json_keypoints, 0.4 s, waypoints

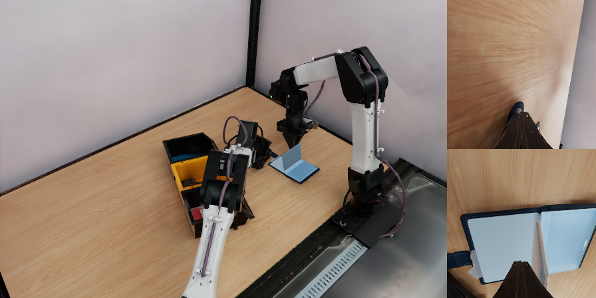R 281 -325 54, -22 13 -97, -97 -5 22, 0. L 357 -287 13, 15 -84 -53, 5 -53 85, 0. Camera -245 431 796, 58 -50 -64, -65 -76 0
{"right": {"points": [307.4, -341.3, 170.3, 290.6, -324.6, 52.3, 271.1, -325.6, 56.6]}, "left": {"points": [338.9, -187.1, 76.2, 357.6, -292.6, 21.2, 356.6, -282.1, 4.3]}}

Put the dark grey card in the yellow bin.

{"right": {"points": [239.0, -344.9, 174.2, 240.7, -327.1, 55.1, 220.3, -328.2, 56.4]}, "left": {"points": [335.4, -180.9, 58.2, 352.8, -281.4, -5.9, 350.9, -269.4, -22.0]}}
